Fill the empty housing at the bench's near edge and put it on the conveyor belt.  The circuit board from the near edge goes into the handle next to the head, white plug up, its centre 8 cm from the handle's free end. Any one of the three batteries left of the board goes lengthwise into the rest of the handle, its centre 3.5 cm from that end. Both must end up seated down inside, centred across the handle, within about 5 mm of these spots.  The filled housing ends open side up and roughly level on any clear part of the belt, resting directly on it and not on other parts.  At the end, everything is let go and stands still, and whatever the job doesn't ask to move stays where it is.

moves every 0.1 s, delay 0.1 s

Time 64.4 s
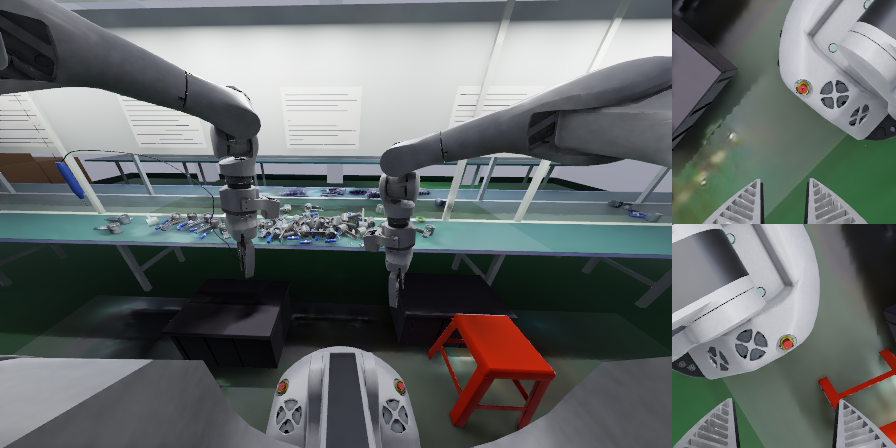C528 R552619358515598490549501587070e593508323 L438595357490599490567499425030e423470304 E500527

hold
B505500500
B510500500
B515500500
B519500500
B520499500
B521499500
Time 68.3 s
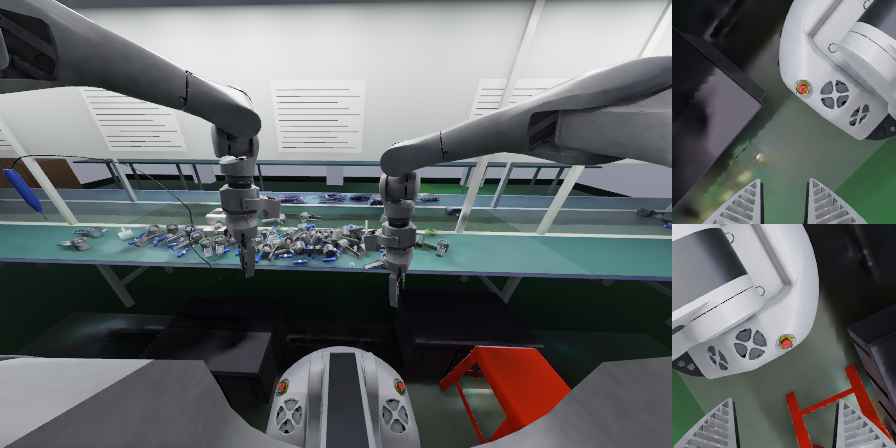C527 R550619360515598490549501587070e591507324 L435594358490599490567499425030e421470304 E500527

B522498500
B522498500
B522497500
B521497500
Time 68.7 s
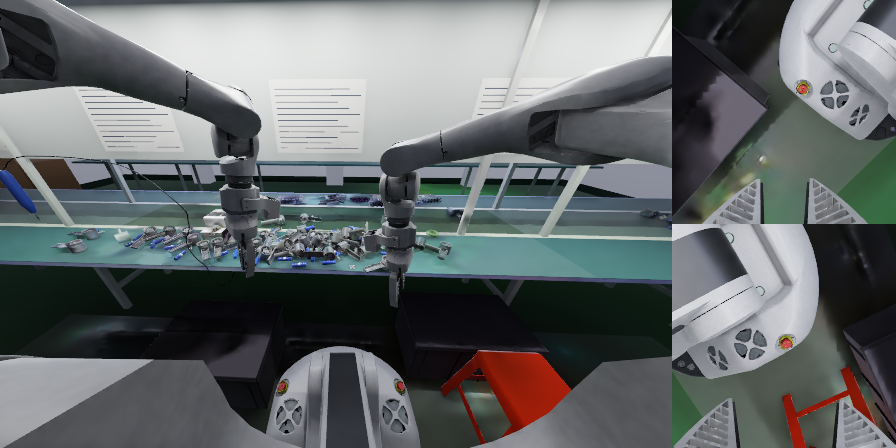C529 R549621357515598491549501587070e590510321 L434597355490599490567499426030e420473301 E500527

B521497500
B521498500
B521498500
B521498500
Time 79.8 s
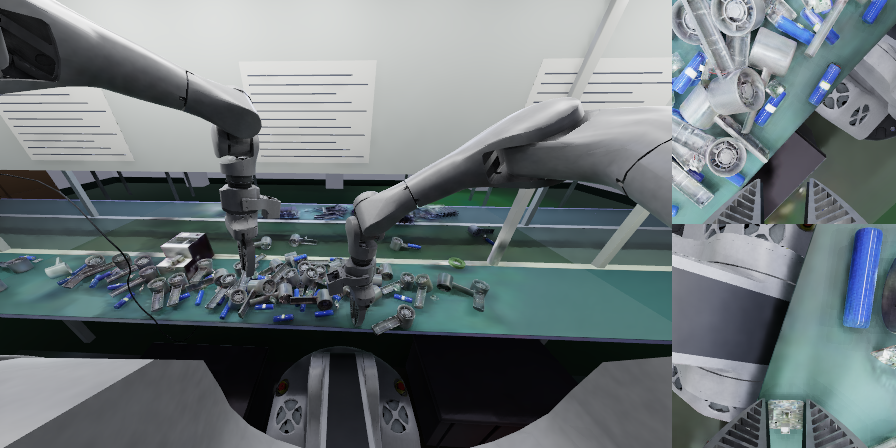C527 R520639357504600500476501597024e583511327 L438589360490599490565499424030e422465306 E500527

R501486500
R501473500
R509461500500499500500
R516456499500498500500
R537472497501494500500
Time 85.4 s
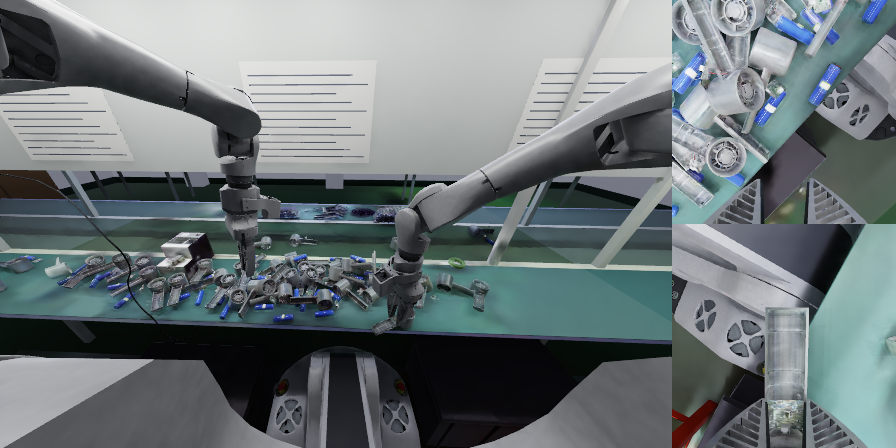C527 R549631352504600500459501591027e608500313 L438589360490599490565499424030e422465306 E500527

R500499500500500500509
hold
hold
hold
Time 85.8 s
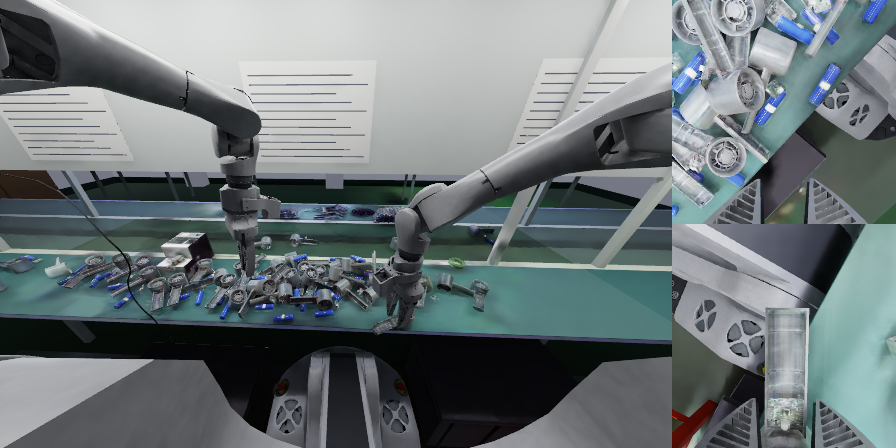C527 R549631352504600500459501591038e609500313 L438589360490599490565499424030e422465306 E500527

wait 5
R500493499500503501507 L502507500501503497500
R500486499500506503507 L505513499502506495500
R500486501499515506512 L511523497503510491500e483502490
R500488502498523509509 L514529497504513489500e477505488
R501491503498525511513 L517530500506515487500
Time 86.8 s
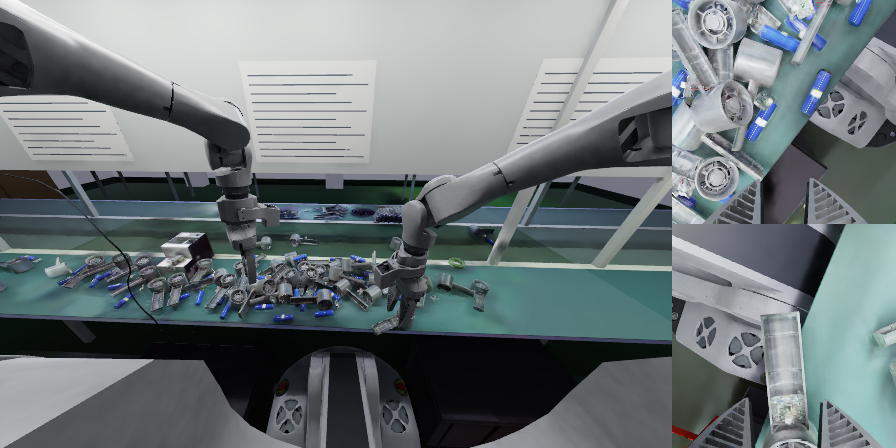C527 R549627351498600499473501596049e613501309 L440597360497600494557497418030e416467304 E500527

R502491502498524512509 L519533496505515486500
R507494504498514520509 L520534494505514486500
R512497507499504528506e544540435 L520534494505515486500
R513498507499501533507e534546438 L519532493504514487500
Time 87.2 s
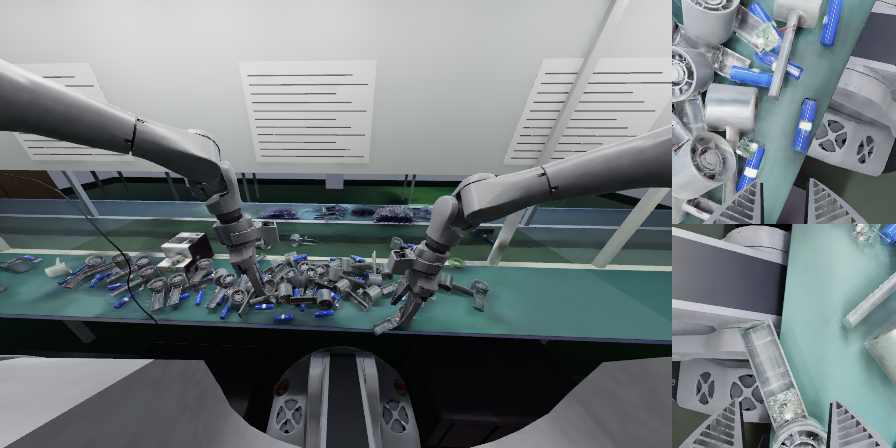C527 R551624353474597498496501600062e625508296 L446610360514599502537496407030e405474299 E500527

R515500506498500533505 L518529493503512487500
R517502504498500530506 L514524494503510489500
R516503503499499529500 L511520495502508492500
R514507500499499521500 L508514496501506494500
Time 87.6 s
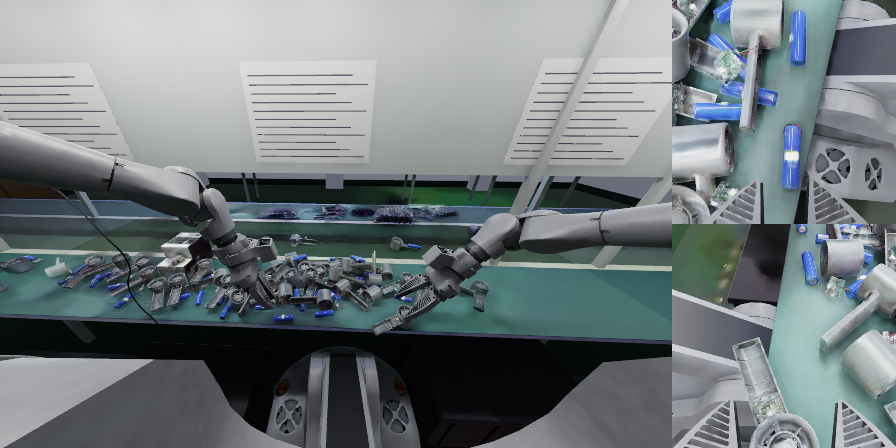C527 R555621357434575497496500600069e632523281 L452621359529596503520497402030e397483297 E500527

R510511496498499513500 L505512496501504496500e491516498
R504508495498499506500 L503507498500502498500e493512497
R501506495 L502504496
R499501499 L499503497
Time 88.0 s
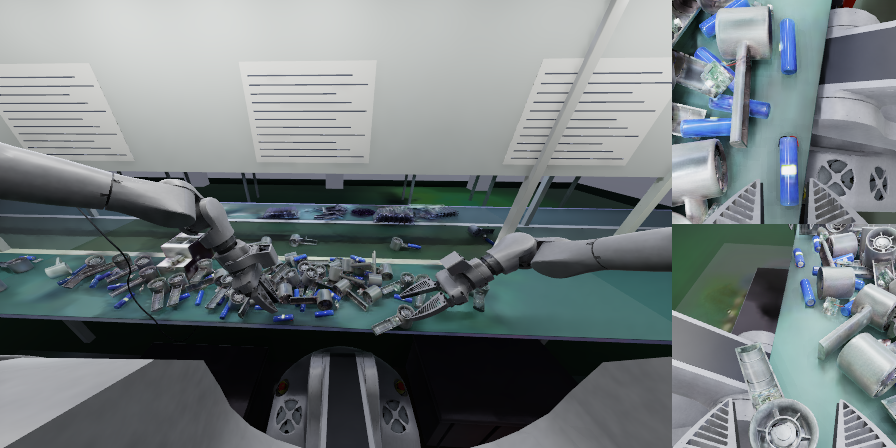C527 R558623356423564496495500600070e630530284 L454624359534594503514498401030e394488297 E500527

L499501498
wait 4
R500506500 L503509500
R500512499 L506517500
R500516499 L508523501
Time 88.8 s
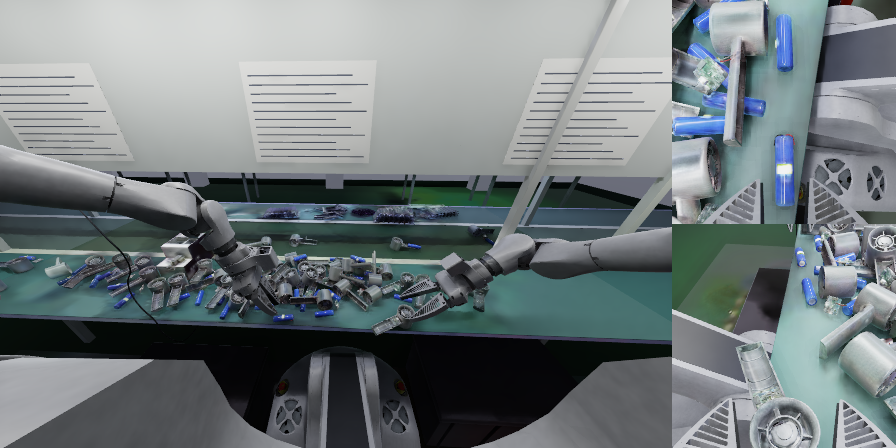C527 R558625356423563495494500600070e630531285 L454627358533594502514497401030e395489298 E500527

R500517500 L509525501
R499515500 L507521500
R499512500 L506516499e502510507
R500508501 L505510501
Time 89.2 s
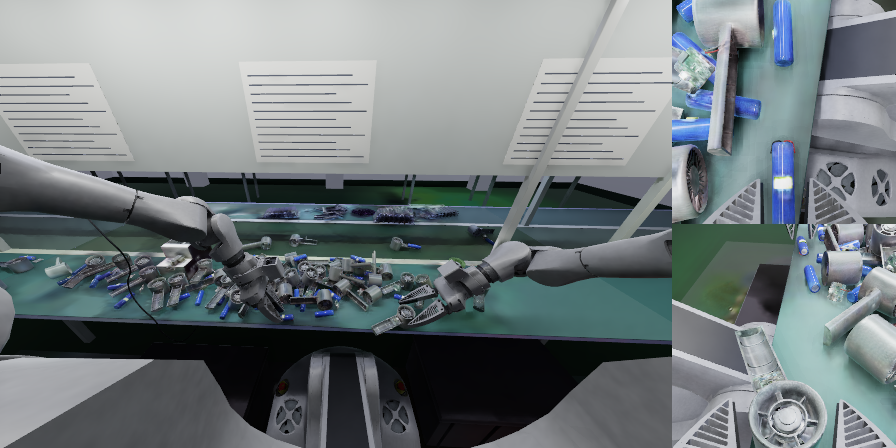C527 R558630356423563495494500600070e628534287 L457635358534594502514497401030e397493303 E500527

R500507501 L501510501
R500504501501501500495 L500506502501499500495
R500502501501501500495 L501502502501500499495
R500501499500500500490 L501500501501500499490
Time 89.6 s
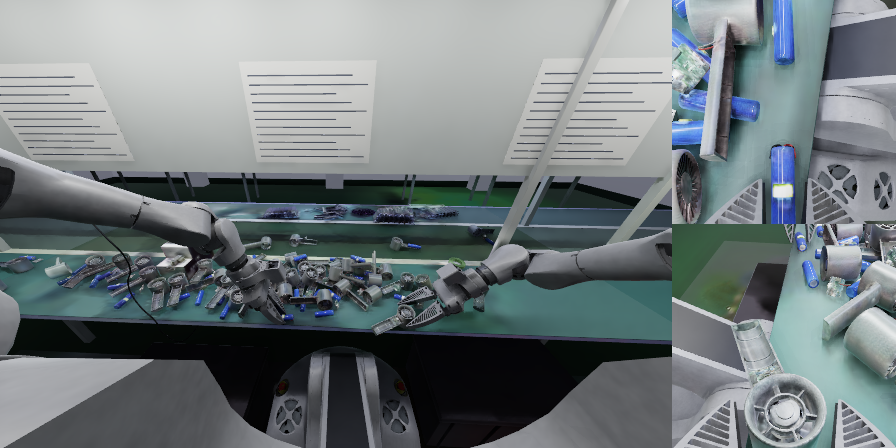C527 R558632356423563496495500600067e628535287 L458637358534594502514497401026e397495304 E500527

R501501499500500500490 L500500500500500500490
R501501499500500500490 L500500501500500500490
R501501500500500500490 L500500501500500500492
R501501500500500500495 L500500501500500500495
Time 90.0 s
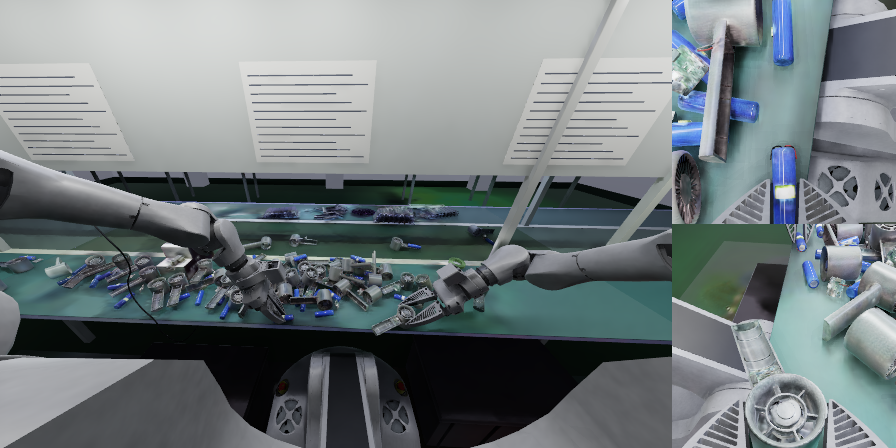C527 R558632356422563496495500600055e628535287 L458638358534594503514498401016e397495304 E500527

R500501500500500500495 L501500501500500500495
R500501500500500500495 L501500500500500500505
R500500500500500500505
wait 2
L500486501
L500472501
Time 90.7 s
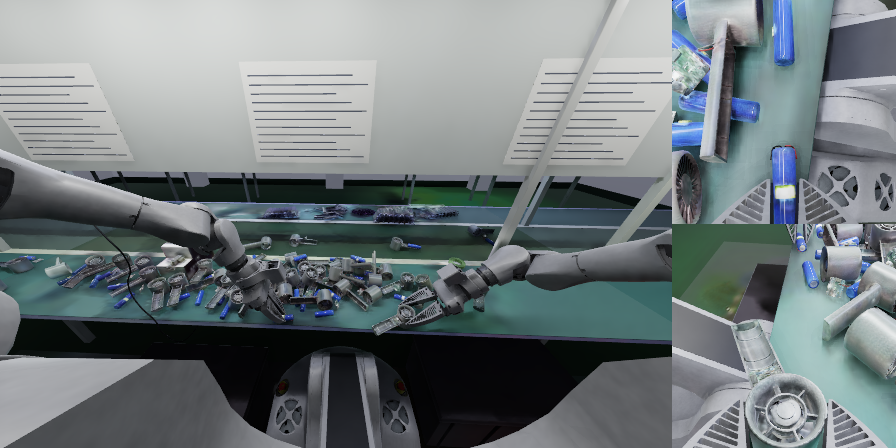C527 R558632356422563496495499600055e628536287 L458637358534594502514497401016e397494303 E500527

L507459499500499499500
L514453498501498499500
L535467495501496498500
L553482492502494497500
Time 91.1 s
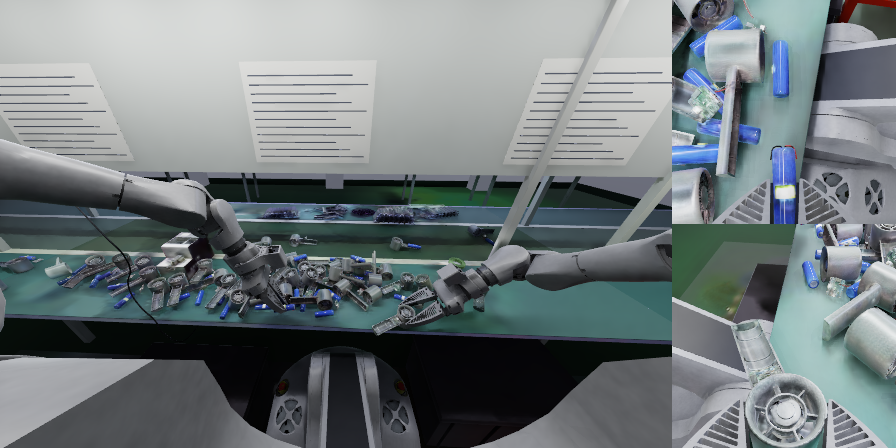C527 R558632356422563496495499600055e628536287 L463622357535593504517497401016e396489299 E500527

L559497485501494498500e510506517
L560503482500494498500e514510523
L559509477498494498500
L560507479499495498500
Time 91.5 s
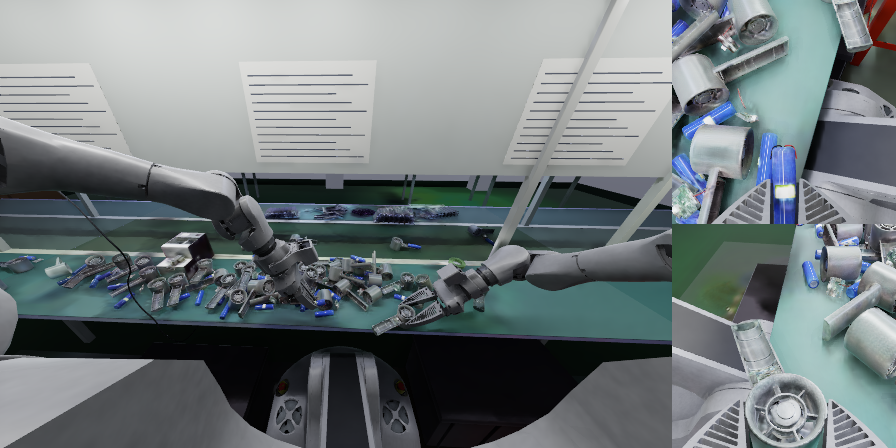C527 R558632356422563496495499600055e628536287 L488618354540591510528499404016e401489305 E500527

L561505482500495498500
L563504482501495498500e532514531
L564503483501495497500e535518530
L562506479499495497500
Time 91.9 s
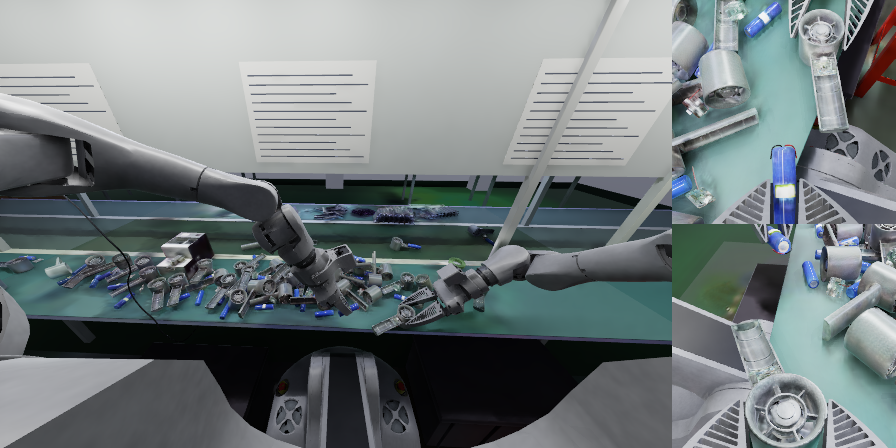C527 R558632356422563496495499600055e628536287 L513618348542590515537499407016e414492317 E500527

L556508490500496498500
L549510500501498499500
L534510503e528516514
L522509504e517514509
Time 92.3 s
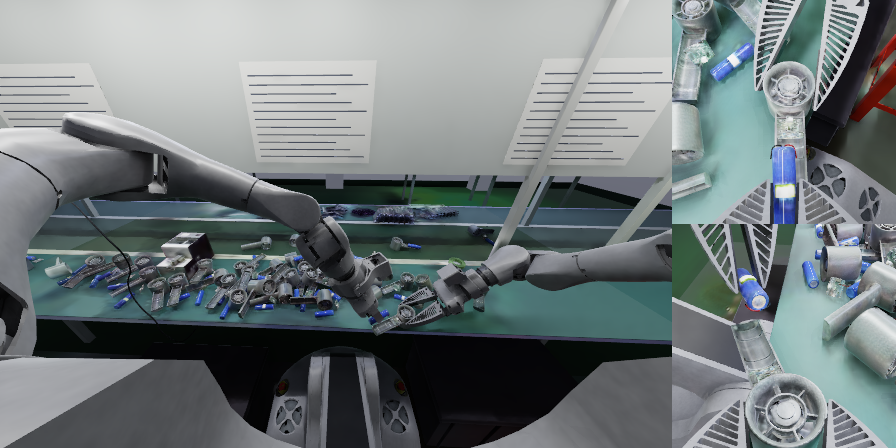C527 R558632356422563496495499600055e628536287 L534621346543588518542498409016e429497326 E500527

L507508502
L502503501
hold
hold
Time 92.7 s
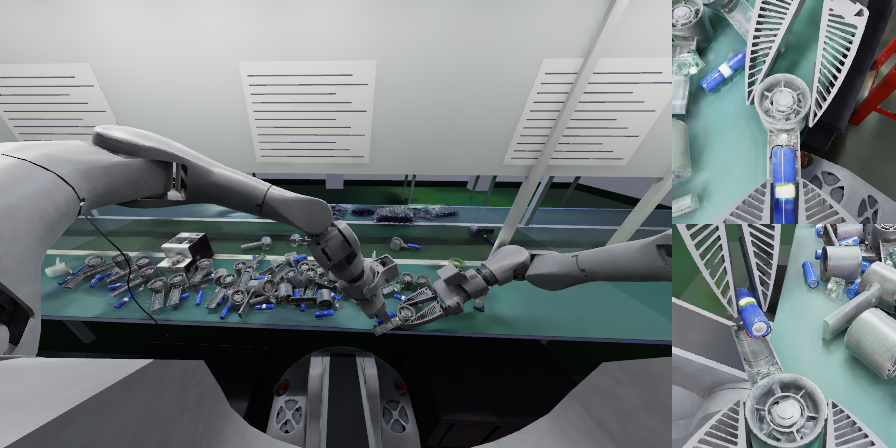C527 R558632356422563496495499600055e628536287 L538623346543588518542498409016e433500328 E500527

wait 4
L500507501500500500508
L501514502
L501517499
L501516498
L500512497
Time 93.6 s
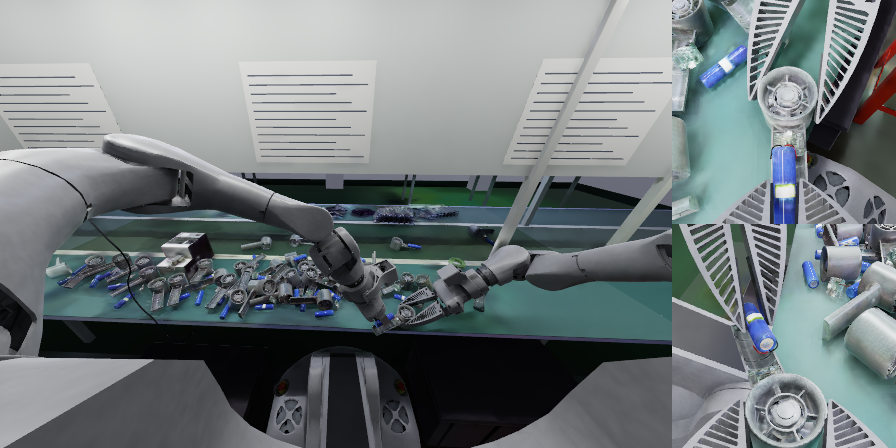C527 R558632356422563496495499600055e628536287 L538627347543588518542499409016e433503328 E500527

L500508497
L499504498
L498503498
L499501498499499499514
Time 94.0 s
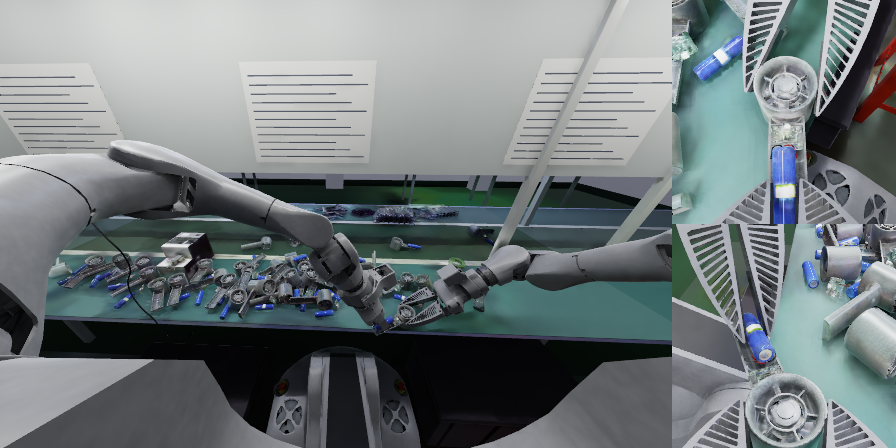C527 R558632356422563496495499600055e628536287 L537630347543588518542498409016e434505329 E500527

L500501497499499499512
L500501497499500500507
L500501498
hold
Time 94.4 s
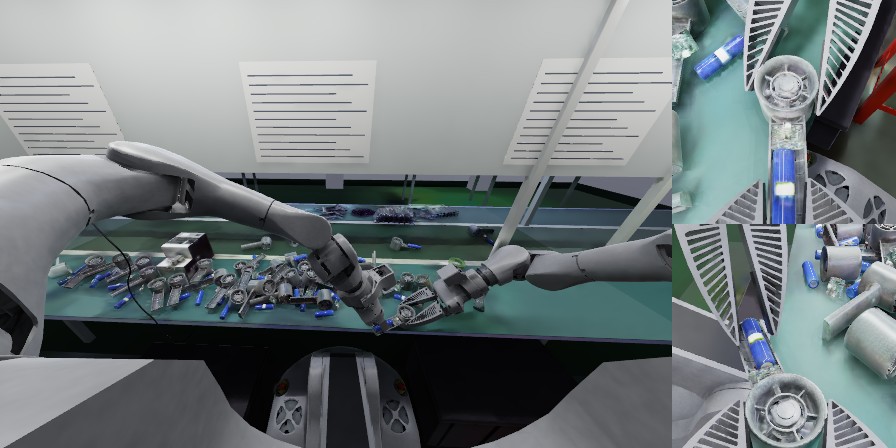C527 R558632356422563496495499600055e628536287 L537630347543588518542498409027e433505329 E500527

hold
hold
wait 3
L493485497
L486471493
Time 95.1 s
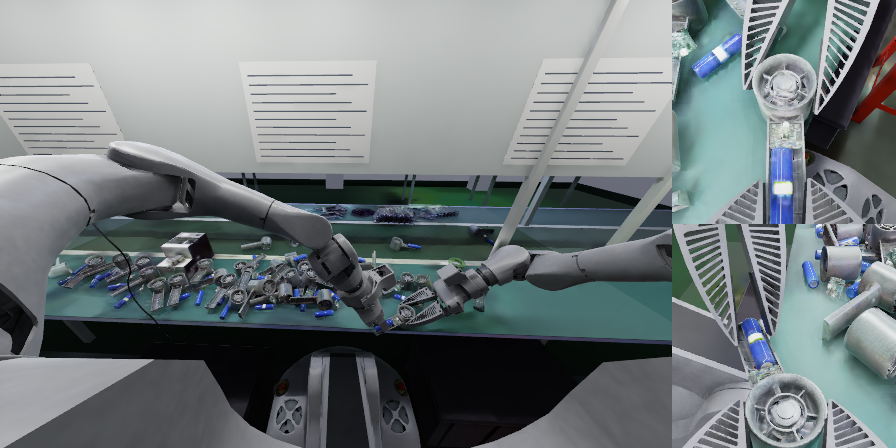C527 R558632356422563496495499600055e628536287 L537630346543589517542497409027e432504328 E500527

L470457495501501500500
L456452495501503501500
R500485500 L444459498500506503500
R500470501 L437469502500508505500
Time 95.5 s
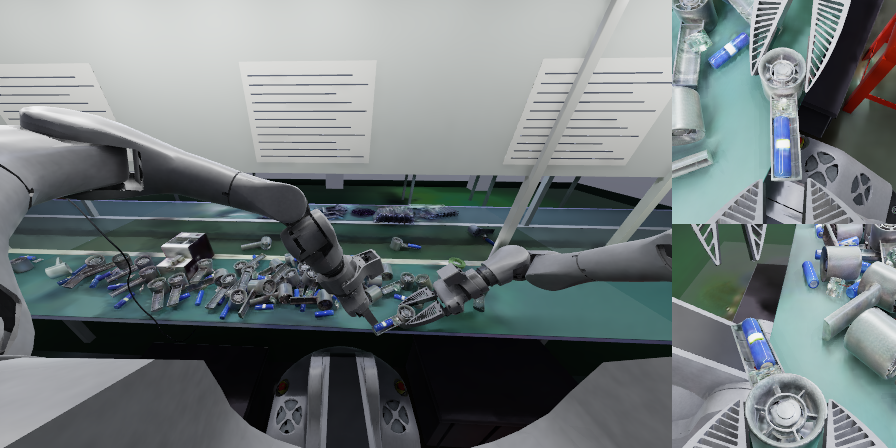C527 R558632356422563496495500600055e628535287 L523615342543589514538496408027e419494320 E500527

R501450507500501500500 L432475503500509505500e449494459
R501438511 L431476502500509505500e450501455
R500440529502506499500 L435482499498507505500
R499448544502510499500 L443482499499506504500
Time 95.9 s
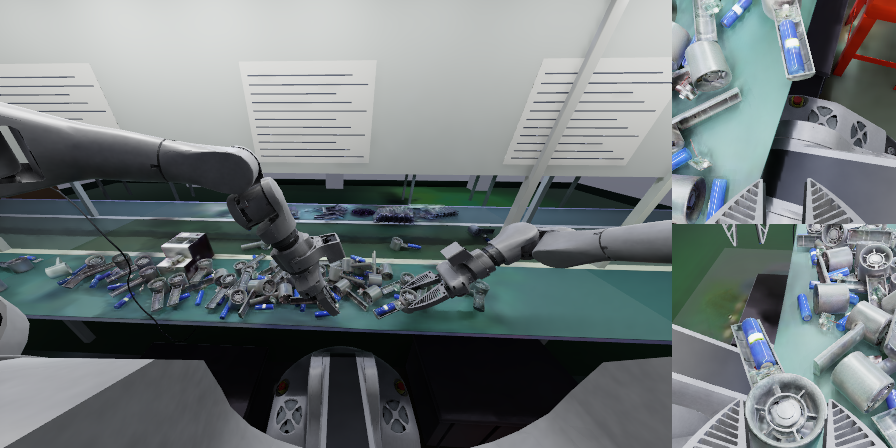C527 R558613359423563497497501600055e631527283 L497605342537592507524498403027e401490305 E500527

R497460556502514499500 L460485501500504503500
R495468563502516498500 L472489500500503502500
R495478564501519497500 L487494501
R494482566501522497500 L496498501
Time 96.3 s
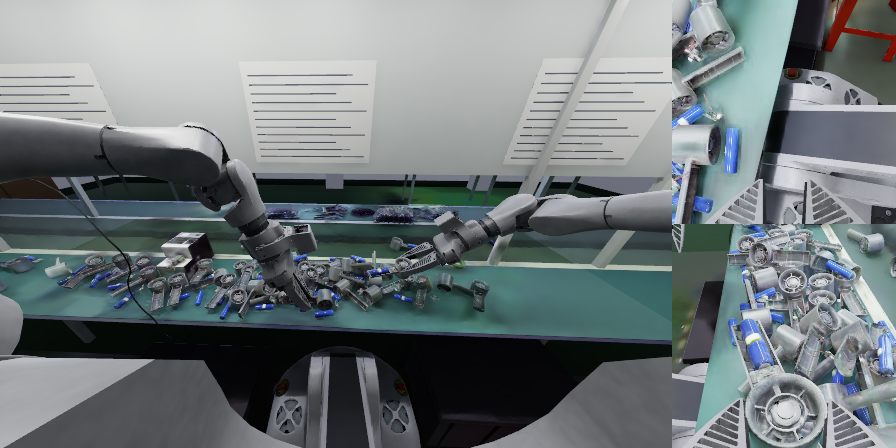C527 R558600381426566514518500598055e631521285 L483600342534594504518498402027e392489295 E500527

R494489565500525497500
R494493565499526496500
R495497563499527496500
R494498563500528496500e484497527 Le502493499
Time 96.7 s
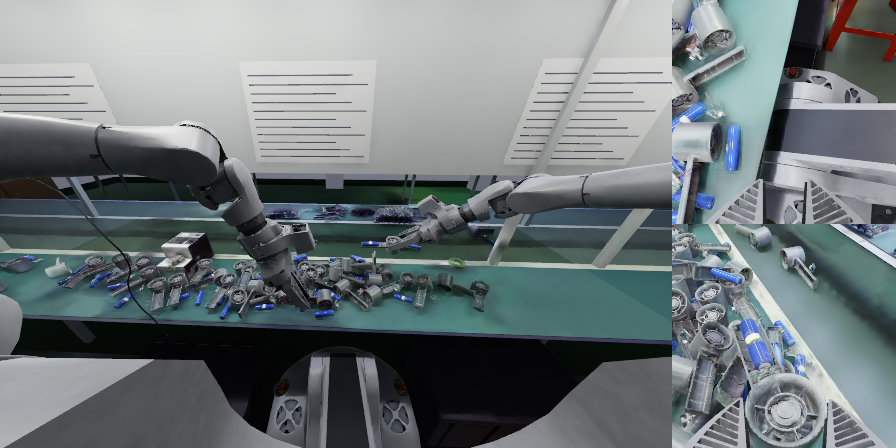C527 R558596409439569539553499585055e628517292 L482600342534594504518498402027e392489294 E500527

R494506561499528496500 Le502492499
R494518557497528496500 L502495505
R494530554497527496500
R492538550497526496500
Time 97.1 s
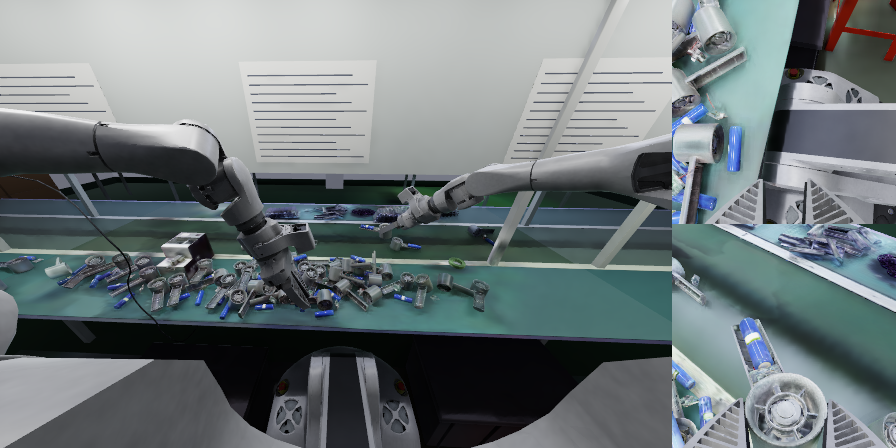C527 R558597435465572560584496555055e618517306 L482600342534594504518498402027e392488293 E500527

R493551542496523496500e448537538
R492557537497520497500e442546532
R495564518497514499500
R494557508498507500500
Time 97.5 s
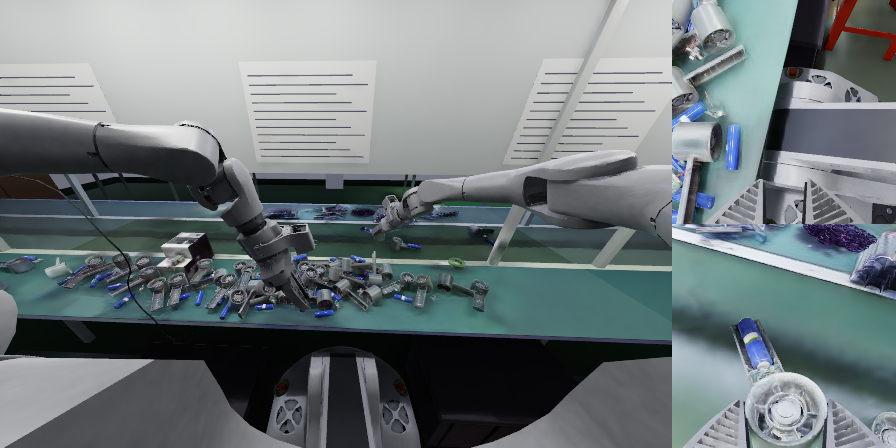C527 R557615451488575565596493526055e599529320 L482600342534594504518498402027e392487293 E500527

R496537504 Le503493500
R496524501 Le503492500
R498511501 L501496504
R500504501
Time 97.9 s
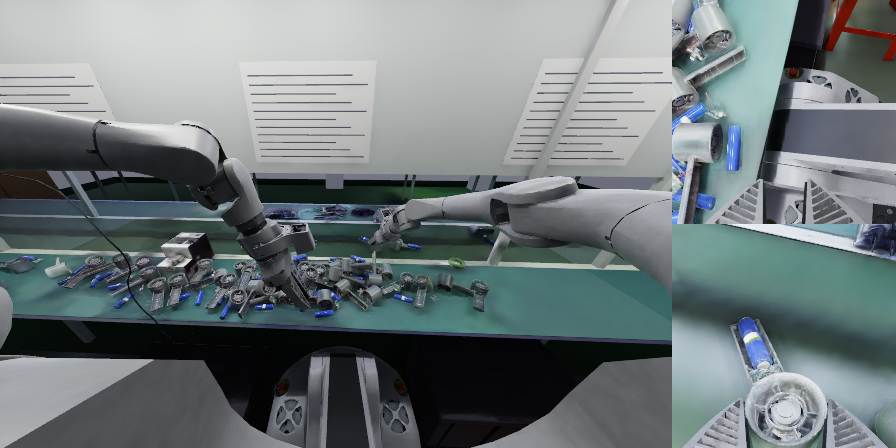C527 R556628453491576564597494521055e591538322 L482600342534594504518498402027e393486293 E500527

L500502499
L499501499
hold
hold
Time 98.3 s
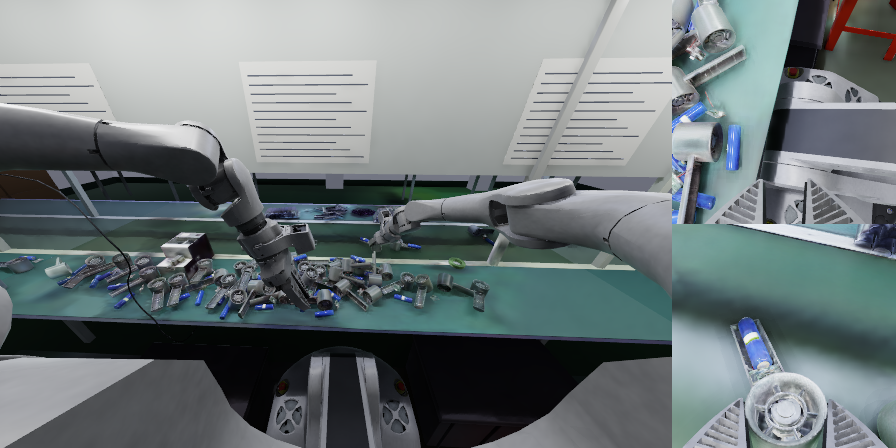C527 R556629453491576564597494521055e591538322 L482600342534594504518498402027e393486293 E500527

hold
hold
R500502500
R500504500
R499505500
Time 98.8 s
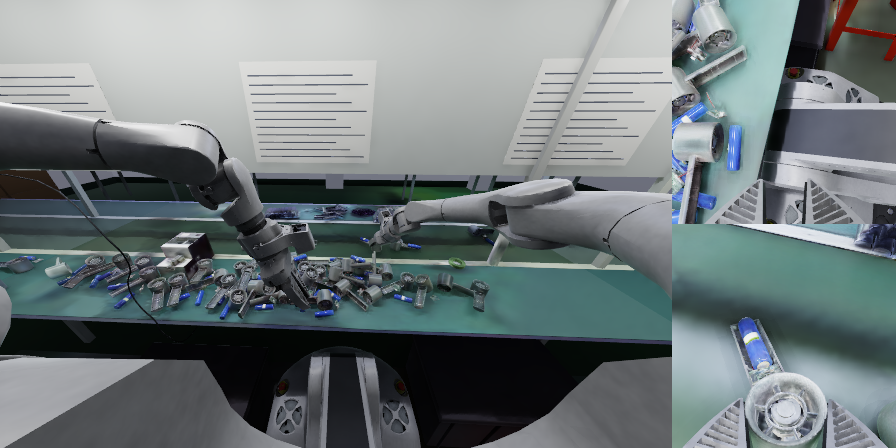C527 R556629453491576564597494521055e590538322 L482600342534594504518498402027e393485293 E500527

R499506500
R500506499
R500505499
R500505500
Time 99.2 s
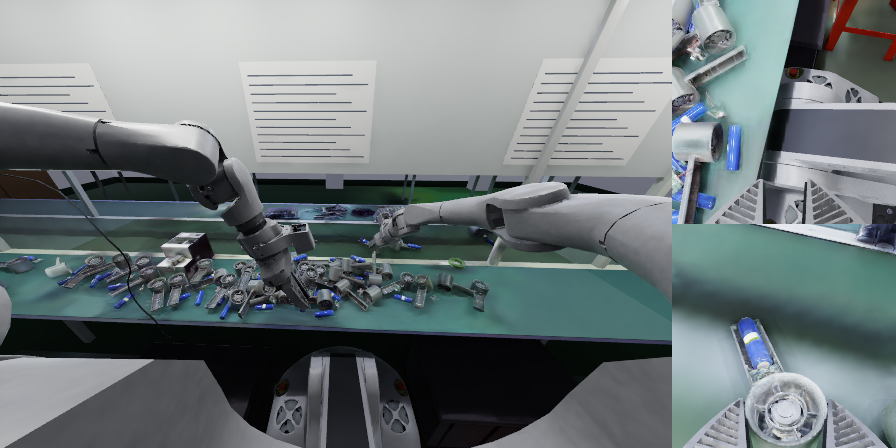C527 R556631453491576564597494521055e590540322 L482600342534594504518498402027e393485293 E500527

R500505500
R500506499
R500500500
R500500500500500500500
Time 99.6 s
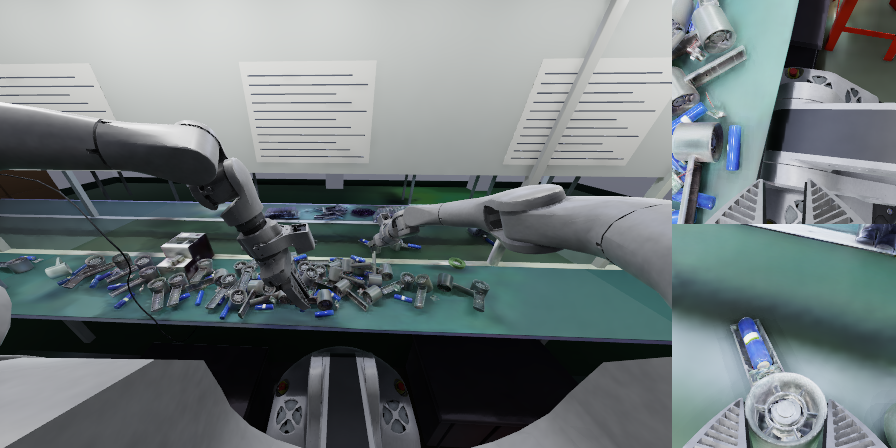C527 R556632454490575565598494521055e589541322 L482600342534594504518498402027e393485293 E500527

R500500499
hold
R502500500
R502500500
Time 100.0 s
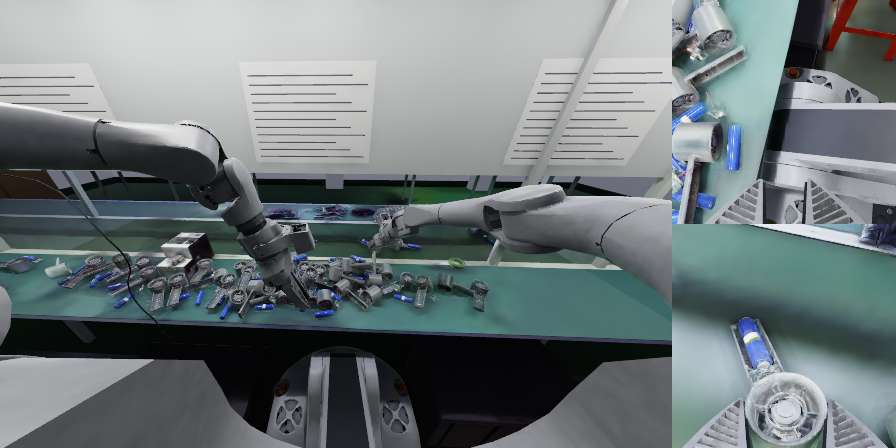C527 R555632454490575565597494522055e589541322 L482600342534594504518498402027e393485293 E500527

R502500500500500500518
R502500500500500500518
R501500500500500500512
hold
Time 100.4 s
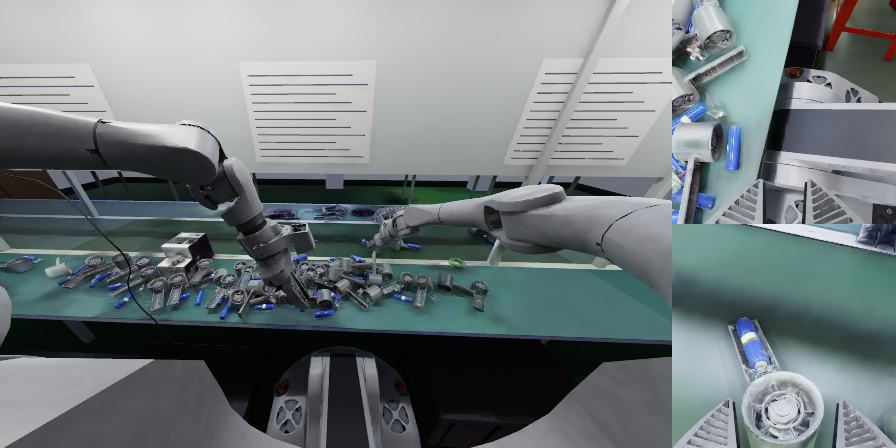C527 R556632454490575565598494521071e589540322 L482600342534594504518498402027e393485293 E500527

hold
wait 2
R501490496
R501480493
R504470490
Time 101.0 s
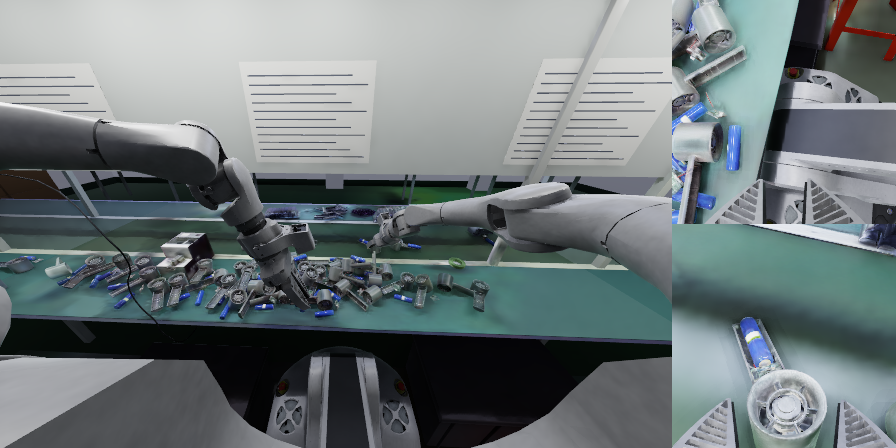C527 R555630452490575565597494522072e592539321 L482600342534594504518498402027e393485293 E500527

R504465488
R506462483
R507461478
R507463476
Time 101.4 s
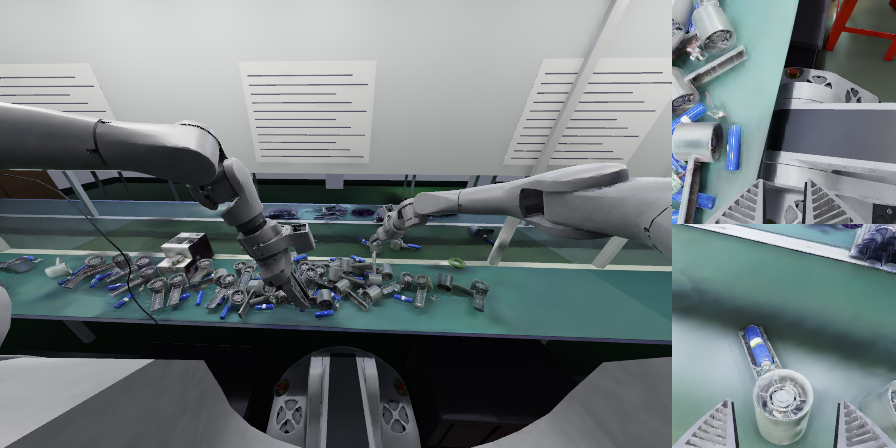C527 R557618445490576565597494522072e602531318 L482600342534594504518498402027e393485293 E500527

R507465477e526490483
R506473483e518495487
R507486487
R504493494
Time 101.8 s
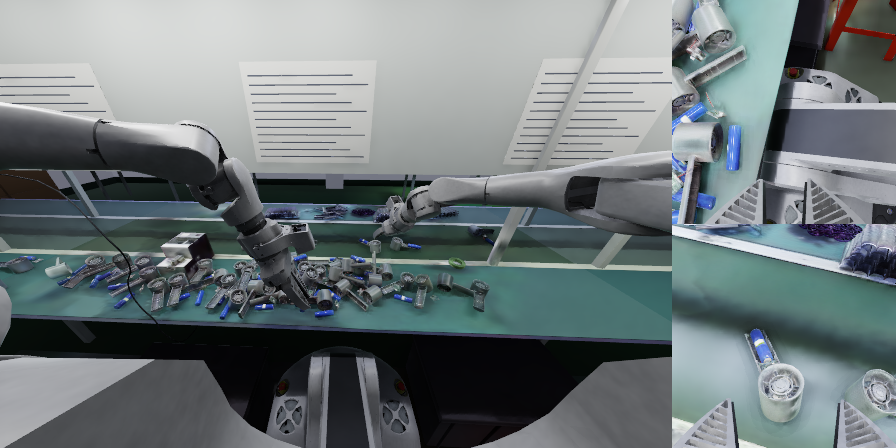C527 R559607437490575565597494522072e611527312 L482600342534594504518498402027e393485293 E500527

R501495499
R500497500
R500498500
R500498501
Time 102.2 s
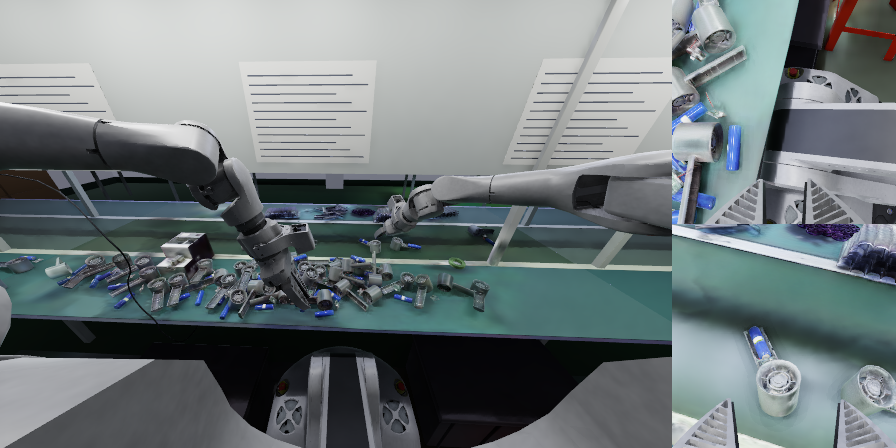C527 R559606436490575565597494522072e612526311 L482600342534594504518498402027e393485293 E500527

hold
hold
hold
hold
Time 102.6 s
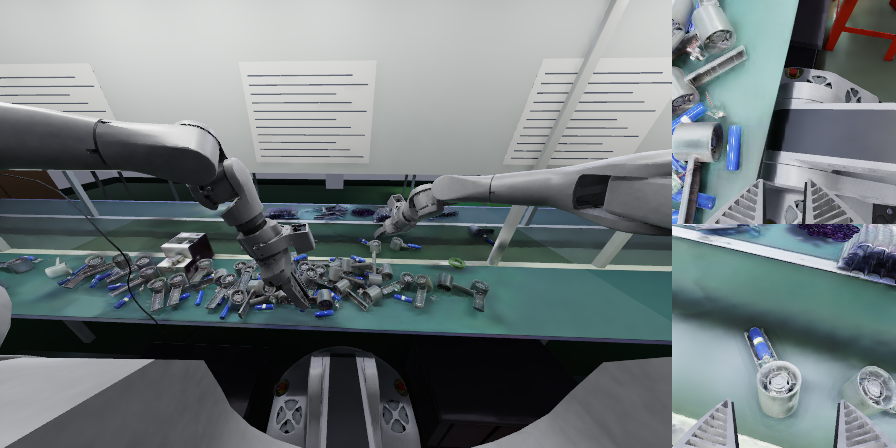C527 R559606436490575565597494522072e612526311 L482600342534594504518498402027e393485293 E500527

hold
hold
hold
hold
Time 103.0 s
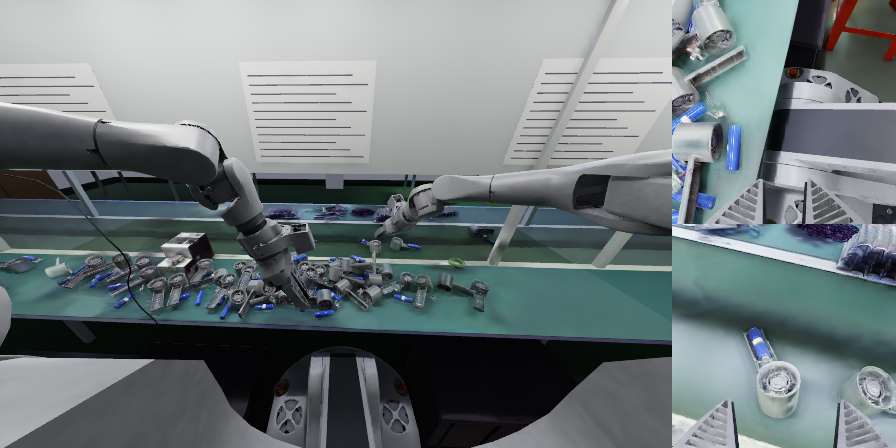C527 R559606436490575565597494522072e612526311 L482600342534594504518498402027e393485293 E500527

hold
hold
hold
hold
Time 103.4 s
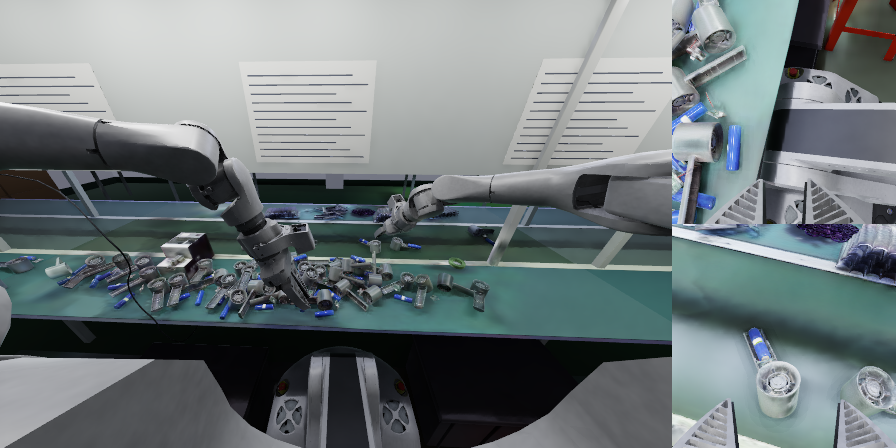C527 R559606436490575565597494522072e612526311 L482600342534594504518498402027e393485293 E500527

done
